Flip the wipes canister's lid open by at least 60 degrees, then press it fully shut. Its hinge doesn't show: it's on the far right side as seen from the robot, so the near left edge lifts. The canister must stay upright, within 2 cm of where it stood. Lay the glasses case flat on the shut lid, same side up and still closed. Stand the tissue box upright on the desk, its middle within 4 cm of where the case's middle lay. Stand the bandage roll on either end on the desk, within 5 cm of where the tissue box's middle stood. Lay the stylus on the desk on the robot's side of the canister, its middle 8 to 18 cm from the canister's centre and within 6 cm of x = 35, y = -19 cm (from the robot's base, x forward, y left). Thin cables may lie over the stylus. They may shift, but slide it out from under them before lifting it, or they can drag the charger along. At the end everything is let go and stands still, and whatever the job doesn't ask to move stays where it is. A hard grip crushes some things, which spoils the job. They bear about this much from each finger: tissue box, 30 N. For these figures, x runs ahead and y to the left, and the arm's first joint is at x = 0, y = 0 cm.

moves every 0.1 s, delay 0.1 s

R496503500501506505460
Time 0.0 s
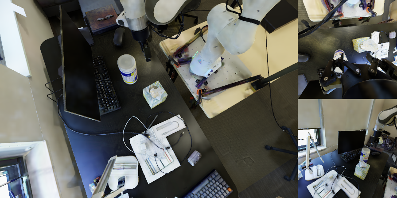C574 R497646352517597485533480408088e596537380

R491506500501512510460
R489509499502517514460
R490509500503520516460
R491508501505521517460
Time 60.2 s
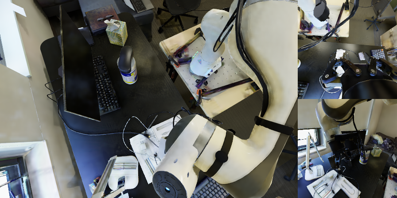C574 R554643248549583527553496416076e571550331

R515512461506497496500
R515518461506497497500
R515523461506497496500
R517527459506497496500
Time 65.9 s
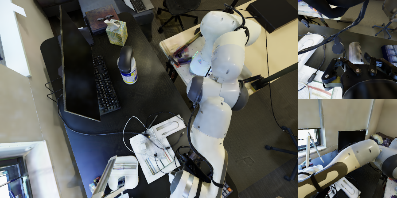C574 R574714224550570552571502429076e567620294

R500503499497499500460
R500501501498499499460
R500499502499499499460
R500498502500499500460
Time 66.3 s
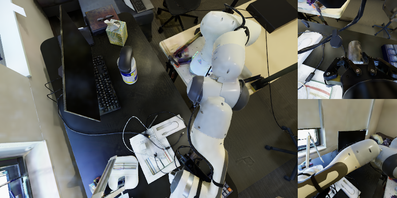C574 R574715223550571550571500430058e567619294

R500498501500500500460
R499499501500500500460
R499500501500500500461
R499500501500500500461
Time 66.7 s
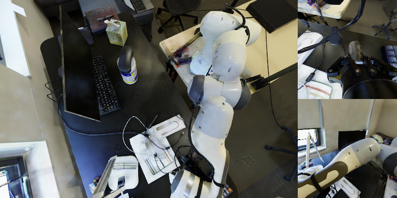C574 R574715223549571551572500430039e567617294

R499501500500500500461
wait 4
R499495499
R499489499
R499479499
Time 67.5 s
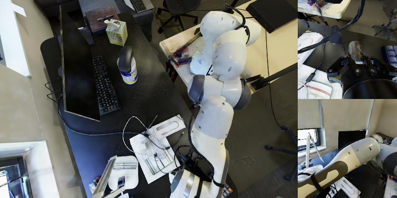C574 R574714223550571550571500430039e567616294

R500471500
R501460502
R502453505
R503462507503500499490
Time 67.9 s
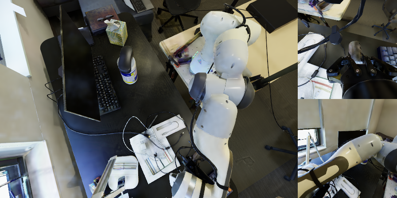C574 R573706221549572549572499430039e566611294

R503474508503501499490
R504487508503501499490
R505495508504501499490
R505498507503501499490
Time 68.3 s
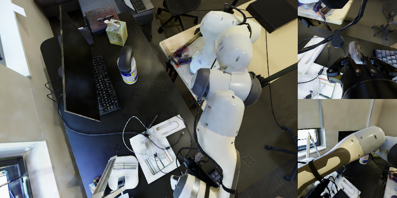C574 R573700222548572549572499431039e566606295

R504498505503501499490
R503497503
R503496501
R502496499
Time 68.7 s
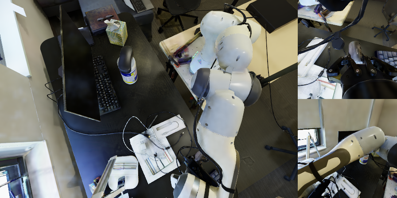C574 R574701224549571551572501431039e566606295

R502497498
R502498498
R501499498
hold
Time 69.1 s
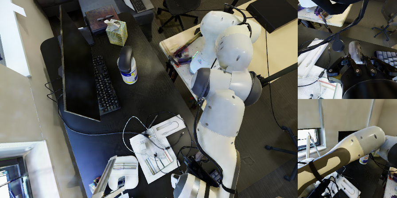C574 R574700224549571551572501430039e566605295

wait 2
R498487500497507503490
R496474501494514507490
R489465507492519510490
R482458517491521512490
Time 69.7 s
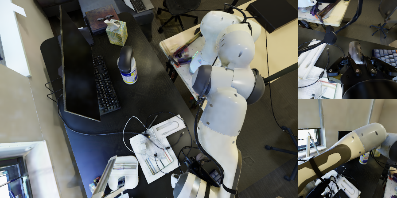C574 R573696220551574543564500423039e566597298

R474464529492522514490
R470474538493523515490
R468488543494523515490
R467497545494523515490
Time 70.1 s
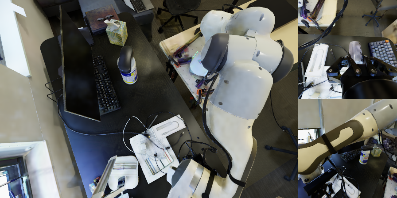C574 R564686224549584525545500411039e566575307

R466502544494523516490
R466503542495523516490
R466502540496523516490
R466501538496523517490
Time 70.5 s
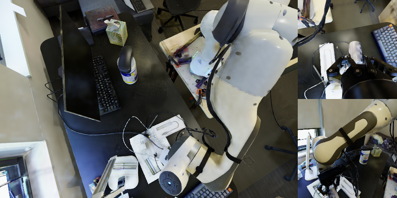C574 R552686233540591511523502403039e568562317

R465501537497523517490
R465501536498522517490
R465500535499521518490
R464500535500521518490
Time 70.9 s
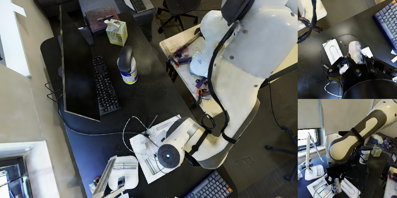C574 R541687242528596501498501400039e571554325

R465500535501520518490
R465500535502520518490
R467500537503520518490
R470500538504520518490
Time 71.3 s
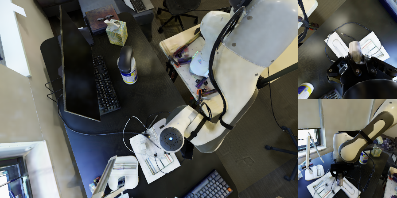C574 R529688251512599499474502403039e573551329

R474500541505520517490
R478499542505520517490
R483499544505520516490
R487498545505520515490
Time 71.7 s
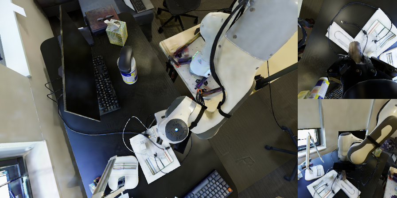C574 R521689263496600506452503413039e576548333

R492498546506519514490
R495498546507519514490
R497498546507519513490
R498498546508519512490
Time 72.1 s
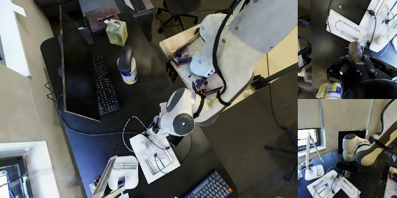C574 R517689276484597516432501426039e578546335

R498498548510519510490
R498497548511519510490
R497497547512519509490
R497497547512519509490
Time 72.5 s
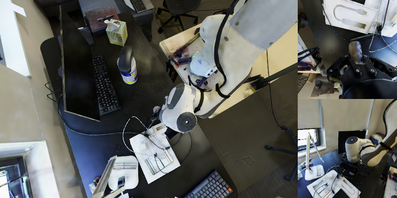C574 R515690289480594529419501442039e579545337

R496498546513519508490
R495499546513519507490
R493503546514518506490
R492507545515518506490
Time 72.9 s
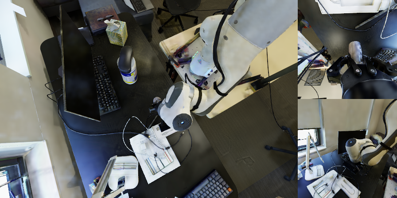C574 R514689305484587547406501466039e579546336

R491516541516518505490
R490523536516519504490
R490531525516518503490
R489535516515516502490
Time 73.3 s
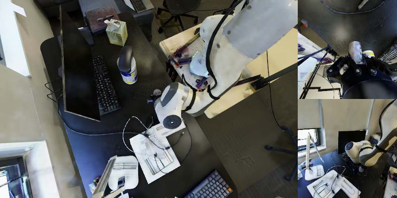C574 R514692317491580560401501484039e578549330

R489534508513513501490
R491531501510507501490
R492527498506503500490e498534464
R493522496504500500490e501527473
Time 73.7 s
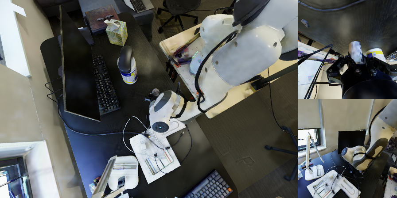C574 R513701321499573569400499499039e576559318

R494517496
R494513496501498499490
R495512496500497498490
R495512496500497498490
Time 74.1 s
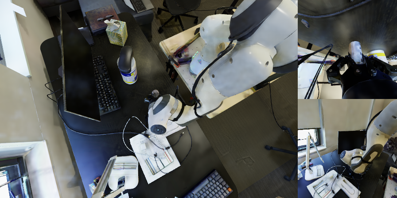C574 R513706321500570571400498502039e576564312

R495513496500496498490e505514486
R495514495499496498490e506515486
R494512496499496498490
R492509496499495499490
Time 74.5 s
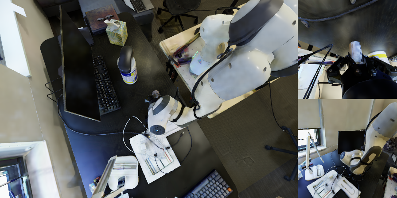C574 R514708321502570571400499503039e576566311

R491506497499495499490
R491504497499495499490
R491504497499495499490
R491504497499495499490
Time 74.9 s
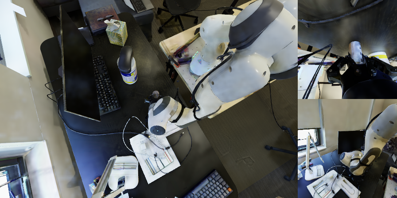C574 R513709320501570571400499502039e577567309

R493503498499496499490
R495503499
R498502499
hold
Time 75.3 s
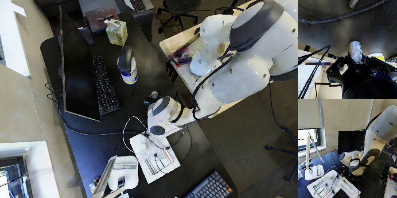C574 R512709320499571571400500499039e577568308

hold
hold
hold
hold
R501499500500501500537
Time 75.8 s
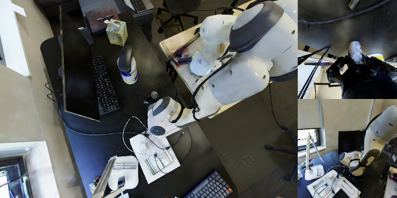C574 R511710320499571571400500499039e577569308

R501499500500501500537
R500499500500500500537
R500499500500500500528
R501499500500500500519
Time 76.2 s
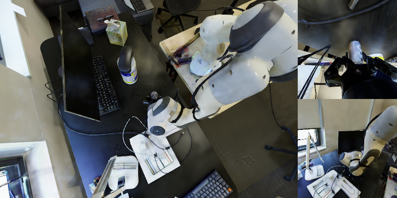C574 R511710319499571571400500499066e577569308

R501499500500500500510
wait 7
R501494497
R501488493
R500477486
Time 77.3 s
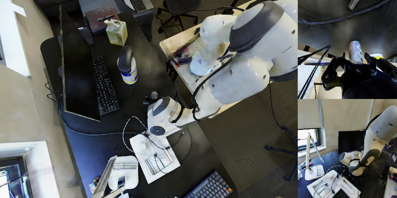C574 R511709319499571570400500499076e578568309

R500468481
R499462479500496500500
R499460479499492500500
R500467485497485500500e518473522
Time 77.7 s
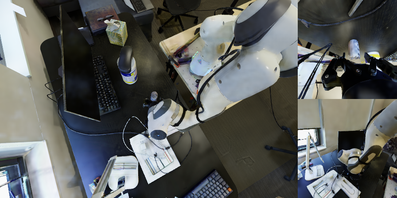C574 R511702313498572569400500497076e580565311

R501475491495480499500e518471526
R503483495494476498500
R505491497492474497500
R505494496491473496500
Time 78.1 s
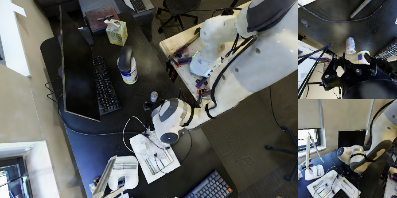C574 R510694307482575564403499474076e584557318

R505495495491473495500
R506495493491473494500
R506496492491473494500
R506497491491473493500
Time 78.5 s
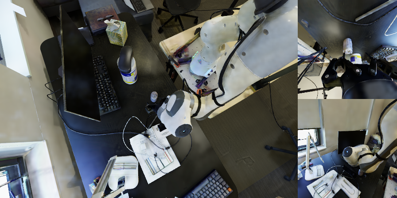C574 R510693304469580552414499449076e585551325

R507498491492473492500
R507498490492473492500
R507498490493473492500
R507499489493472492500
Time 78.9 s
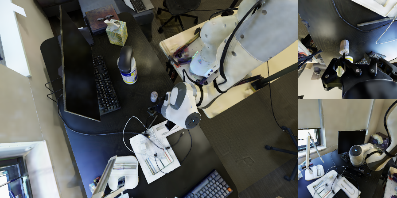C574 R510692301461585537431500428076e584547333

R507499489494472491500
R507500489494472491500
R506500489495473491500
R505500490495473490500
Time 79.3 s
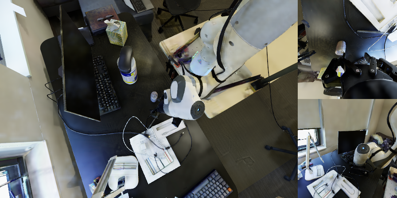C574 R511692297460589522453500412076e582544338

R504500490496473490500
R503499490496472491500
R503500490497472491500
R504501489498472491500
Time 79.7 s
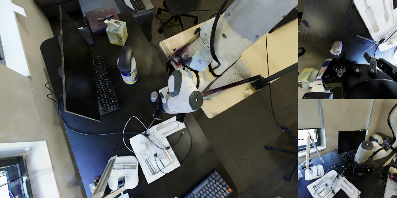C574 R511692293463592510475501403076e580543341

R505501489498472490500
R505502488499473490500
R505502488499473491500
R504502488499473491500
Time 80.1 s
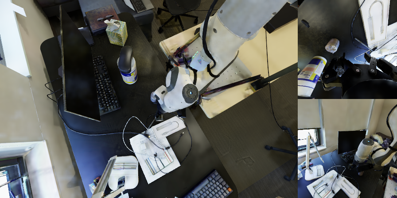C574 R511693289472596500506502400076e576543343

R504503489500472491500
R503503490501472492500
R502503489501472492500
R500504488502473493500
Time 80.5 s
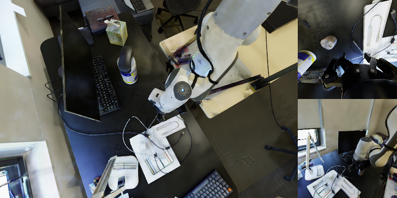C574 R513694286482598494533501406076e573544343

R500505489503473493500
R500508490504473493500
R499511491505473492500
R499514492506474493500
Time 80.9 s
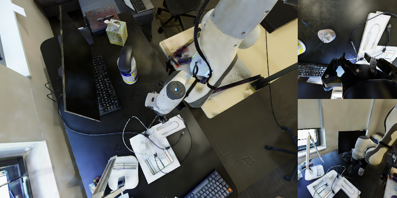C574 R513693283489599492555500417076e571544344

R498516493506476493500
R498516494505481494500
R499517494505482494500
R499517495506481494500
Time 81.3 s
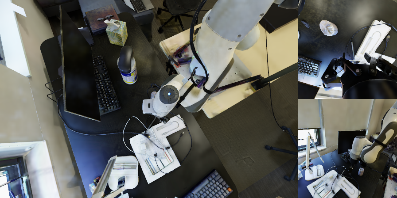C574 R513695282495600495573501432076e568546342

R499516496505483495500
R498513496504489496500
R498510497503494497500
R498508498502497498500
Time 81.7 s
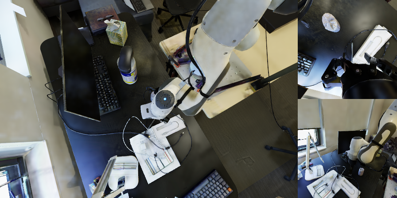C574 R514698281498600499583501444076e566547340

R498507499
R499506500
R499506500
R498506500
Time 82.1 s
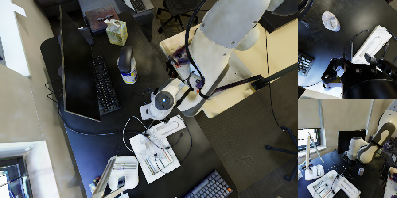C574 R514698281499600499584500445076e565548339

R498505500
R499503500
hold
hold
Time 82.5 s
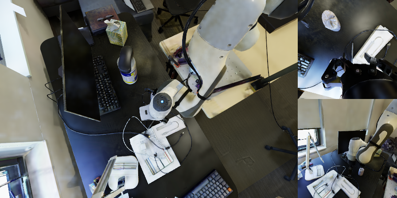C574 R513700281500600500584500445076e564549338

hold
hold
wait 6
R500508500500500500460
R500517499500500500460
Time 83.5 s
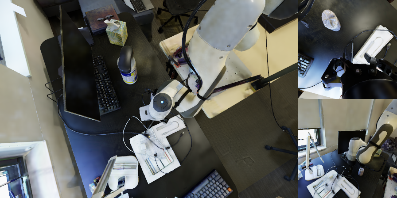C574 R513700281500600500584500446074e564549338

R499528498500500500460
R498536497500500500462
R496540495499500501472
R495541494498500501482
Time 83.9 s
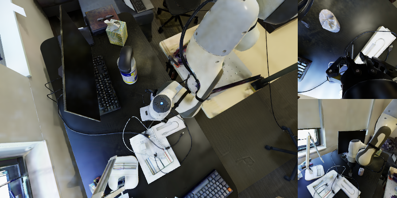C574 R514705282501600502584500446038e562551336

R495536493498500501491
R495531493
R494525493
R494521494
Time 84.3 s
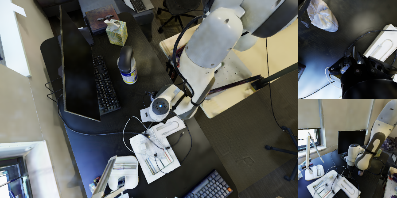C574 R514714282502600502584500446024e557556331

R494515494
R495511495
R495507495
R496506495
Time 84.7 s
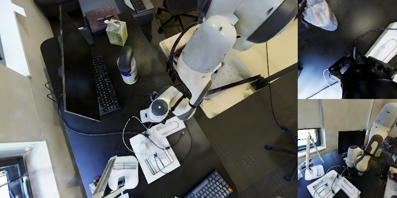C574 R514717281502600502584500446024e556558329

R496505496
R496506496
R497506497499500501476
R498505498499500501476
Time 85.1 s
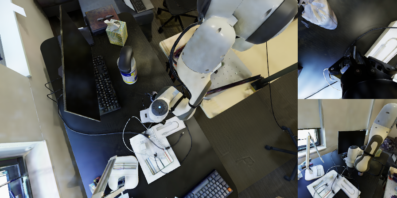C574 R513718280501600501584500446023e555559328

R499503499499500501479
R500501499500500500489
R501501500500500500493
R501501500500500500493
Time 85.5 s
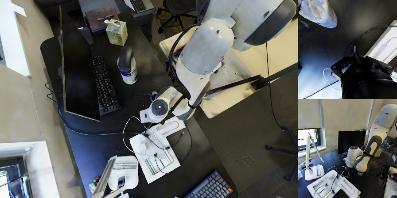C574 R513718280500600500584500446008e555559328

R501501500500500500493
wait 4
R503498503503500498493
R505494506505500497493
R509491513508500495493
R513488518510500493493
R517488525509500495493
R519488530506500497493
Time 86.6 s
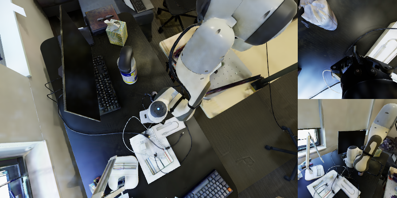C574 R514718281504600504584499446008e555559328

R519483532503500499493
R521478535501500500493
R517469531499500502493
R512461525496500504493
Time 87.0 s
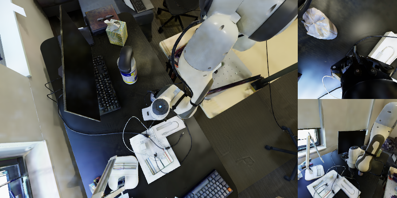C574 R519717288505600507584499446008e558556331

R507455518495500505493
R504452514494500505493
R504461512496500504493
R504471512497500502493
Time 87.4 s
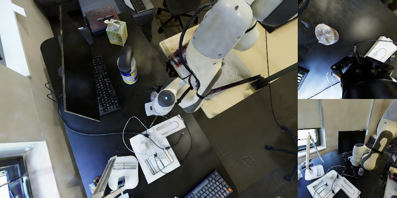C574 R520708290501600501584500446008e562550337

R504481511
R503487510
R503490508
R503490507
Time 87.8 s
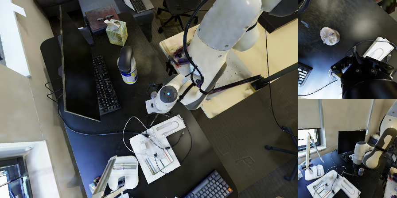C574 R520706291500600501584500446008e565548340

R502490505
R502491504
R502494502
R502498501
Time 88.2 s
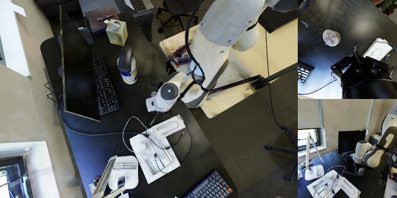C574 R520704293500600500584500446008e566547342

hold
R500502500
R500502500
R499502500
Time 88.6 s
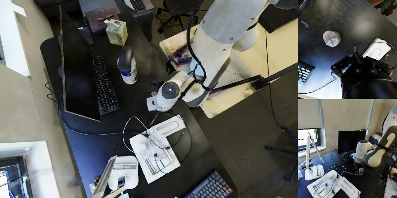C574 R521703293500600500584500446008e566546343

R499502499
R499502499
R499502499
R499502499
R499502498
R499502498
R498502498
R499502498
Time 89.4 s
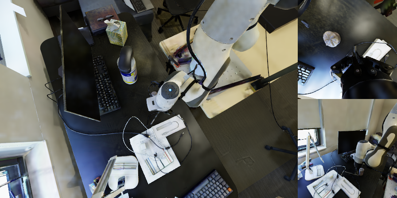C574 R521703293500600500584500446008e566546343

hold
hold
hold
hold
